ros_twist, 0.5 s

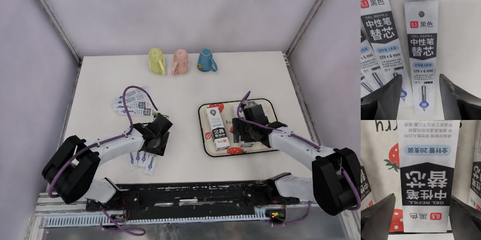R 243 -235 35, 48 2 -88, 4 -100 0, 73. L 202 153 26, 34 -1 -94, -27 -96 -9, 50. Camera -115 39 907, 46 0 -89, -3 -100 -1

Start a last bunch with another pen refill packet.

right_twist: {linear: {x: -0.003, y: -0.002, z: -0.001}, angular: {x: 0.00, y: 0.01, z: 0.00}}
right_gripper: {position: 0.073}
left_twist: {linear: {x: -0.001, y: -0.001, z: -0.007}, angular: {x: 0.00, y: 0.00, z: 0.00}}
left_gripper: {position: 0.050}
